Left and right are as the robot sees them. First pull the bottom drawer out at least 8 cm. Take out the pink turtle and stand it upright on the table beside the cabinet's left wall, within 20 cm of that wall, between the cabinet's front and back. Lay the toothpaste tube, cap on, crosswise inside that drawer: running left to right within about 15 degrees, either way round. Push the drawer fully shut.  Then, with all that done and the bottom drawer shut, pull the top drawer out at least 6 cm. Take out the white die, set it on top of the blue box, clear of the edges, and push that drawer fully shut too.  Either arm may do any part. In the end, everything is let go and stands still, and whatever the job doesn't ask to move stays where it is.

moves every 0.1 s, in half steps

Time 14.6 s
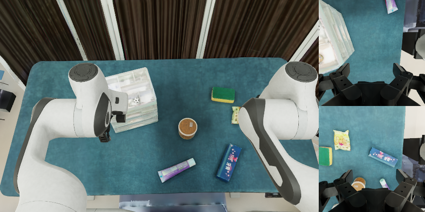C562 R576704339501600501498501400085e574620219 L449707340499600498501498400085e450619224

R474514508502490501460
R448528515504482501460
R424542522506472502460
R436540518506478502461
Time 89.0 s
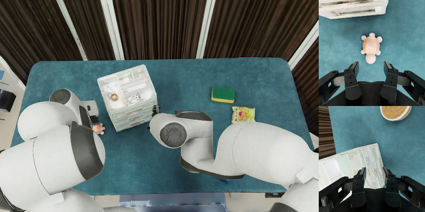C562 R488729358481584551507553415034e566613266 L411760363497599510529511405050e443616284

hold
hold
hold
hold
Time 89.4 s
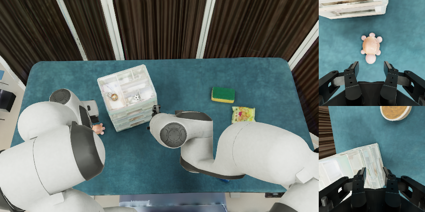C562 R488729358481584551507553415034e566613266 L411760363497599510529511405050e443616284

done
